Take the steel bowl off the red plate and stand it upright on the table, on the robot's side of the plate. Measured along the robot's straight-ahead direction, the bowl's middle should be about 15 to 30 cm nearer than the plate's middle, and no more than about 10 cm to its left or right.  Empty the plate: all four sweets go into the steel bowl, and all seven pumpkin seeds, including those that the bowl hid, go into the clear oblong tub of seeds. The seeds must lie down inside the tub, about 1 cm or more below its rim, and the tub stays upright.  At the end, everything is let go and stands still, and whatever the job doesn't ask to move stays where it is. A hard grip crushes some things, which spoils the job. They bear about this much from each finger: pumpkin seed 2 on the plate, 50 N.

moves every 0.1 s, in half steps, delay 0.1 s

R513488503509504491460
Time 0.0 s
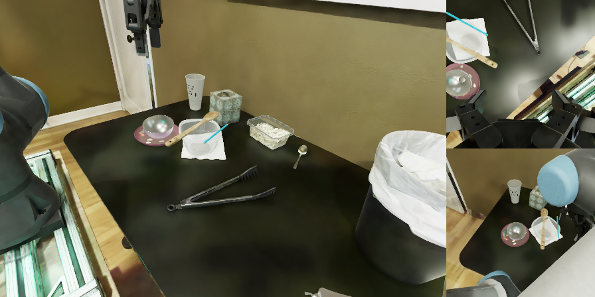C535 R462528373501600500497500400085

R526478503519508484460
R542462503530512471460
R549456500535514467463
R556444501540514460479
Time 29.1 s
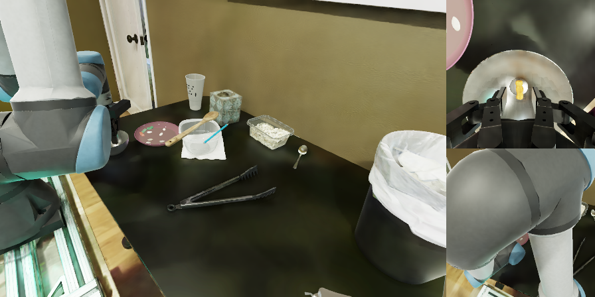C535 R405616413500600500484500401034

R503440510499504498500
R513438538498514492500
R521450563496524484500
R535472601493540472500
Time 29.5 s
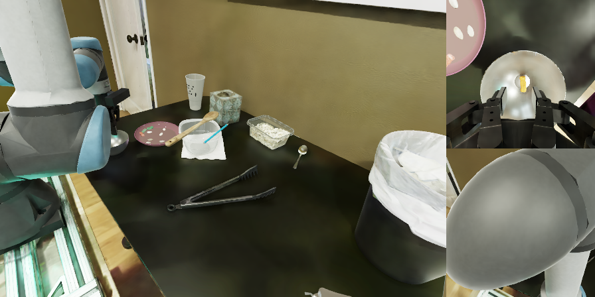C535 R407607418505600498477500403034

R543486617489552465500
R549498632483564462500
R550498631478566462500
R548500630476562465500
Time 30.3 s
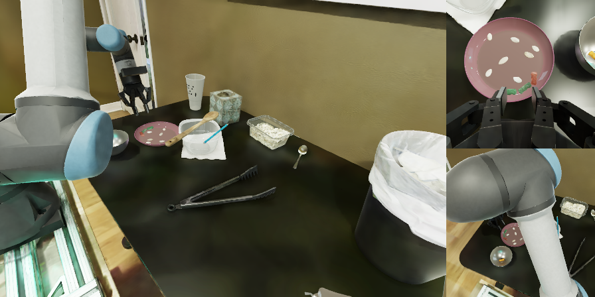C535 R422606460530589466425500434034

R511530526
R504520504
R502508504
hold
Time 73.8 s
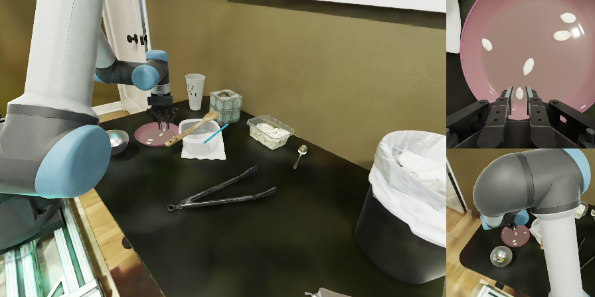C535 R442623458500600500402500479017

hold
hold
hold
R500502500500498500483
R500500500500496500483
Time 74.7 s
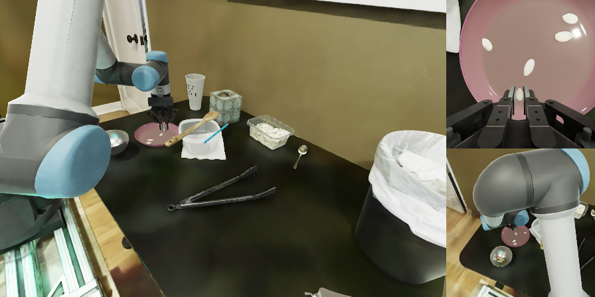C535 R442623457500600500403500477010

R500488500
R500476500
R502442499
R503416501
R521386501
R539376503503502501490
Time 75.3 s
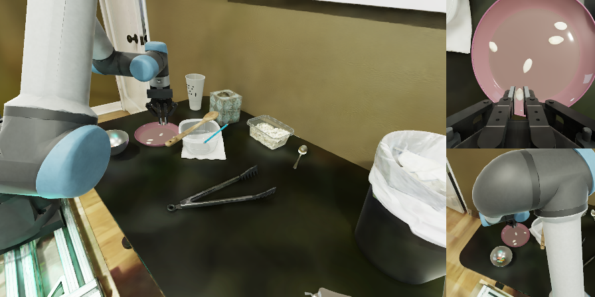C535 R443611457500600499403500477010

R577390502503504501490
R604410502503506501490
R635446501500506500490
R647466502502508499490
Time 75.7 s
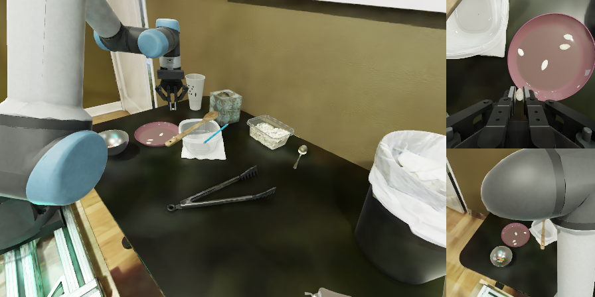C535 R460594457500600499402500480010

R655488501502508499490
R657494500502508499490
R657498500500508500490
R657498500500508500490
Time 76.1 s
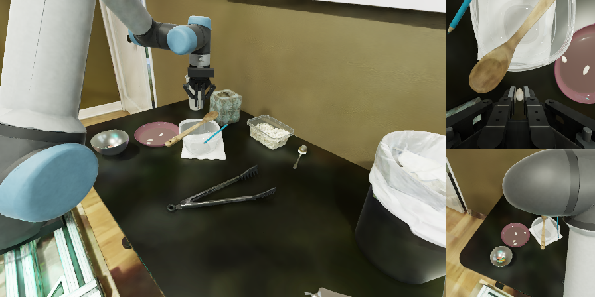C535 R488593456500600500401500485010

R656498498500510500490
R656498498500508500490
R656498498500508500490
R656500498500508500490
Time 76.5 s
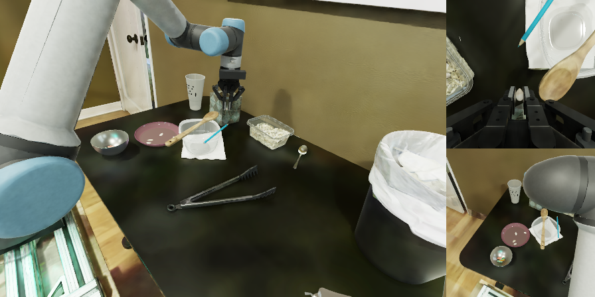C535 R516593456500600500400500491010

R657504497500508500490
R656506498500508500490
R647528498
R635546497500504500490
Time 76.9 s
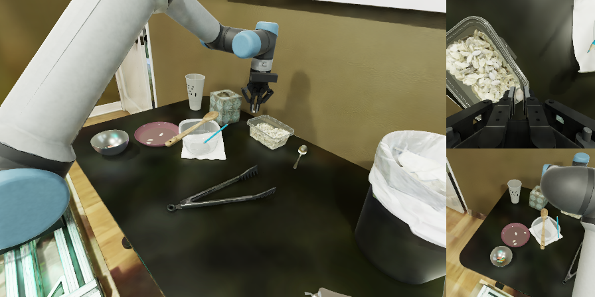C535 R544594455500600500400500496010

R597572498
R566580498
R529568499
R515548499
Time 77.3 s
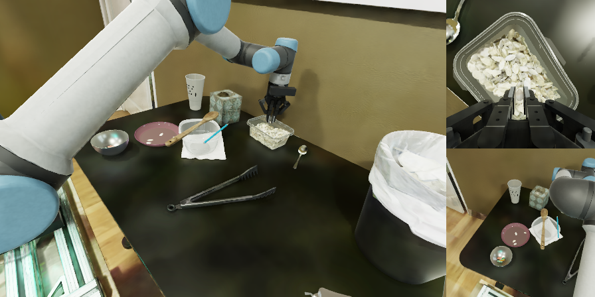C535 R558608455500600500400500496010

R503522501500500500514
R503512501500498500507
R502502499500498500507
hold
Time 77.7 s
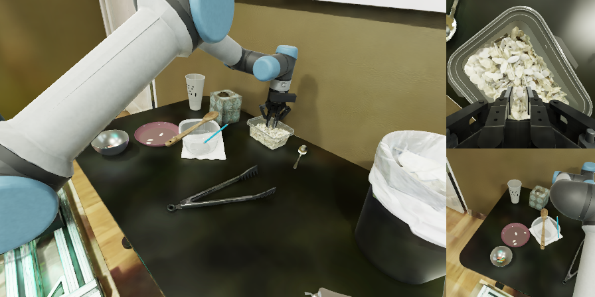C535 R558610455500600500400500496018

hold
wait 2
R501488502
R501476502
R496448500
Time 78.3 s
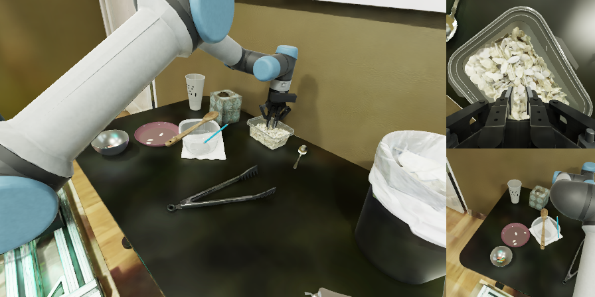C535 R558609455500600499400500496017

R491424500
R457416499
R423426498502502499500
R379448496502504499500
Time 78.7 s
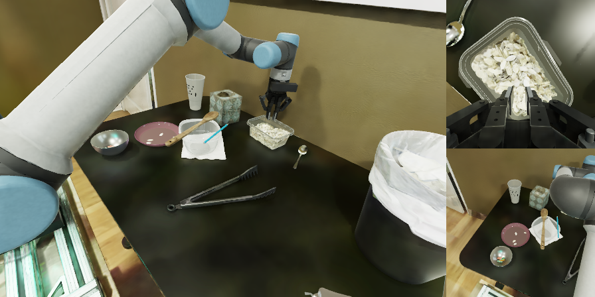C535 R549597454500600499400500496017

R361462496502506499500
R347480494500508500500
R347486494500508500500
R346492492500510500500
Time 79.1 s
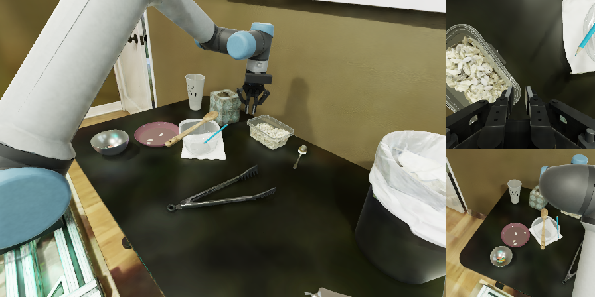C535 R526594453500600499400500501017

R346492492502508499500
R346492492502510499500
R346492492502508499500
R346494492500510500500
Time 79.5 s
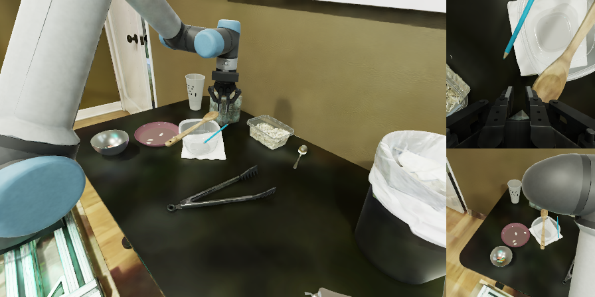C535 R498594451500600500400500507017

R348494491500508500500
R348494491500510500500
R346494492503508501500
R346500492503508501500
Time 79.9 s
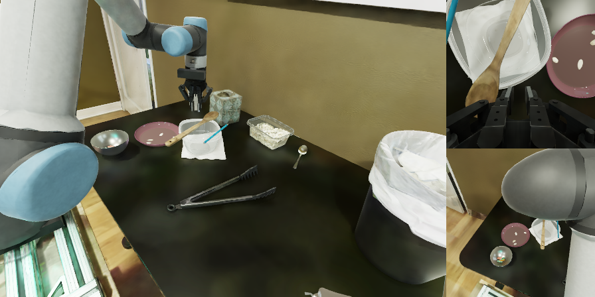C535 R468594449500600500401500513017

R348508491502506499500
R366528491
R385544493500504500500
R428566496
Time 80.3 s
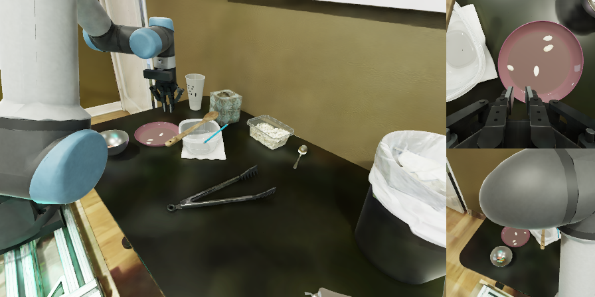C535 R445600448500600500401500516017

R458578497
R487568497
R492548497
R496520497
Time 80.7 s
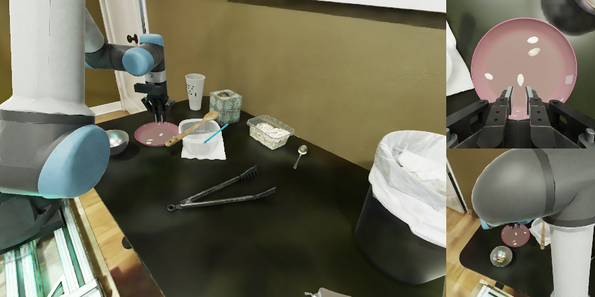C535 R442610448500600500401500516017

R496510497
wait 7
R500508500
R500516500
R499540498
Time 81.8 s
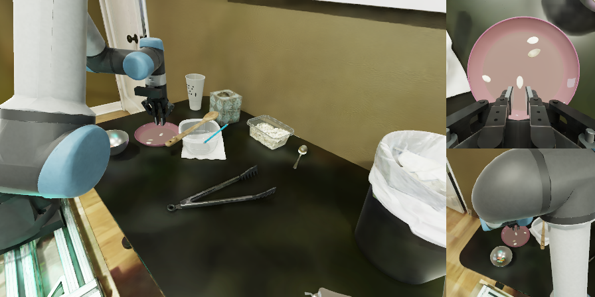C535 R441613448500600500401500516017

R499556498
R499560498
R500548500
R499530498
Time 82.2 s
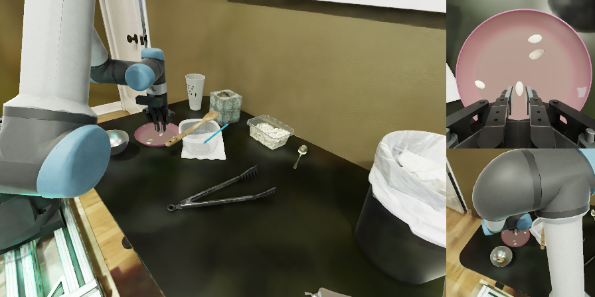C535 R441622448500600500401500516017

R499518498
R500506500
R500504500
hold
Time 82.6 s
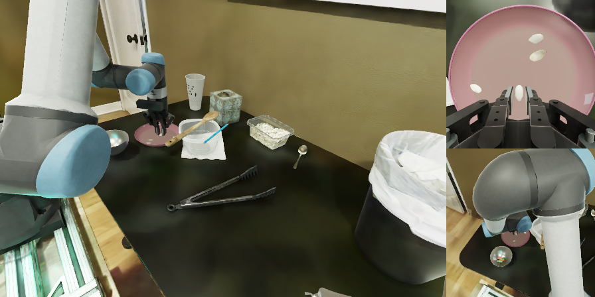C535 R441623448500600500401500516017

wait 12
R500500500500500500483
R500500500500498500483
R500500500500498500483
R502500499500498500490
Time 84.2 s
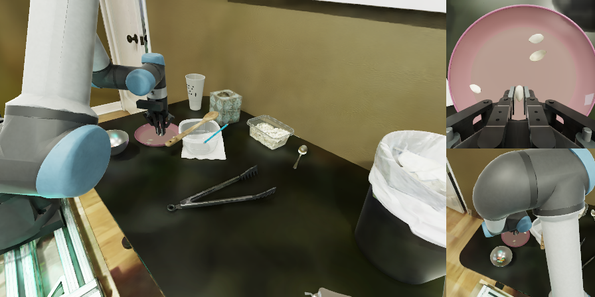C535 R441623448500600500401500515010

R502500499500500500490
R500500500500500500490
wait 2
R500488500
R500476500
R502442499
R503416501
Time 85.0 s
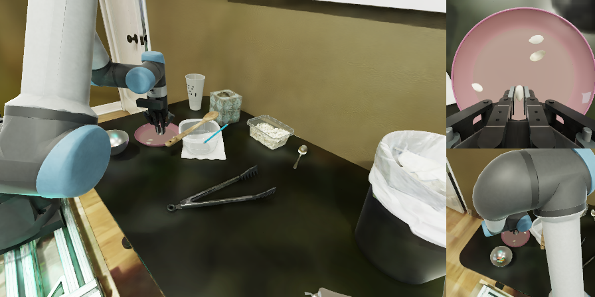C535 R441620447500600499401500515010

R521386505
R539376507
R577390511502498499490
R602412511
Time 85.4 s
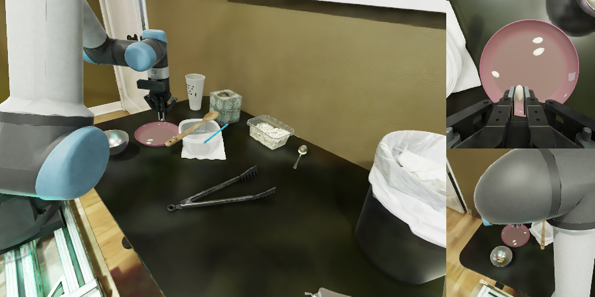C535 R447600448500600499401500515010

R633448516502496499490
R647468516500496500490
R656488516
R656494516500496500490
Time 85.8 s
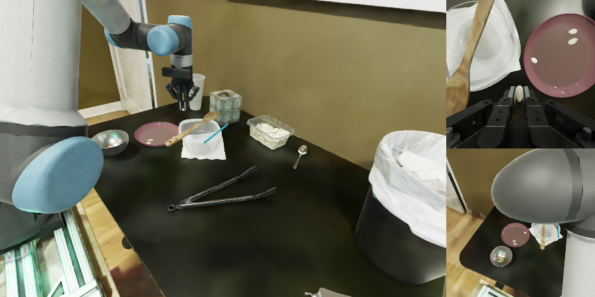C535 R473593451500600500401500513010

R656498516500496500490
R656500516500494500490
R655500514
R653500515500496500490
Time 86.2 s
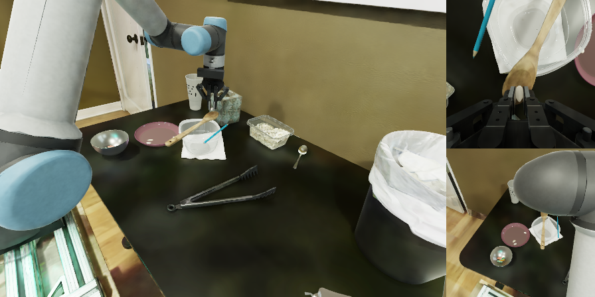C535 R504593455500600500400500510010

R653500515500496500490
R653502515
R655504514500496500490
R655508514
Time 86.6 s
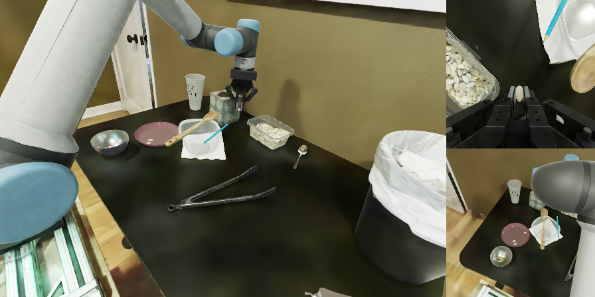C535 R529593457500600500400500508010

R643528513500496500490
R633548511
R594572509
R565582505
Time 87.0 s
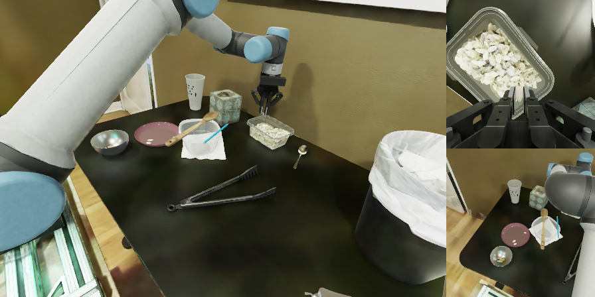C535 R553600460501600500400501506010

R525570501
R513548500
R502522499498498501517
R501512497498496501517
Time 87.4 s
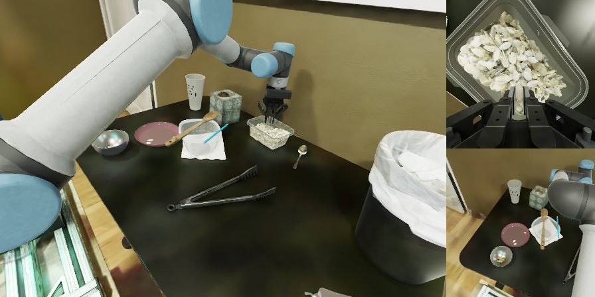C535 R556610460500600500400500505015

R501502497500496500517
R501502497500498500508
hold
hold
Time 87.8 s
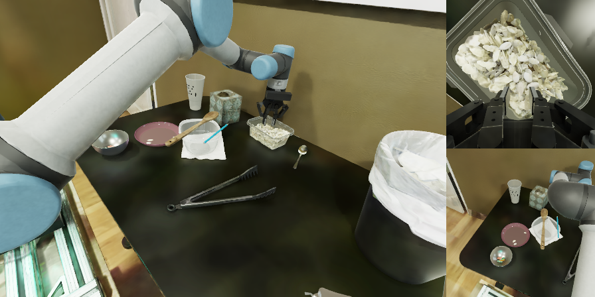C535 R556610460500600500400500504027

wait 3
R500488500
R500476500
R496448500
R493428499
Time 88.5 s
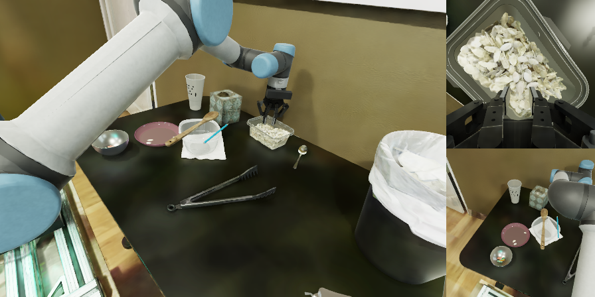C535 R556608460500600499400500504027

R462420495
R432428489
R390448481
R370464478502498499500
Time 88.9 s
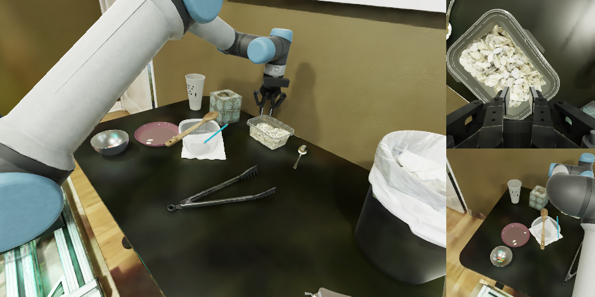C535 R543595457500600499400500504027

R355482474
R353488475502496499500
R353494475
R352496474500496500500
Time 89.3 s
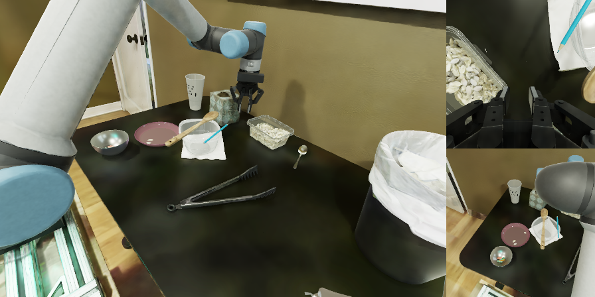C535 R520594452500600500400500502027

R353496475500496500500
R353494475
R353496475500496500500
R354496473
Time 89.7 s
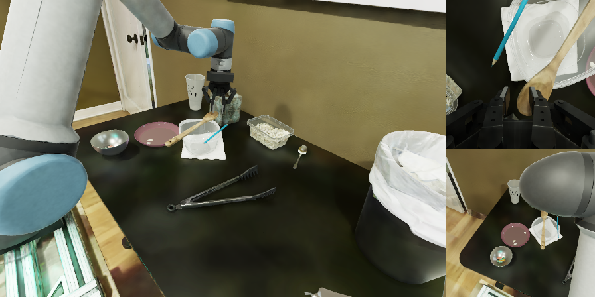C535 R490593447500600499400500500027

R352496474500496500500
R352496474502496499500
R352496474
R354498473502496499500
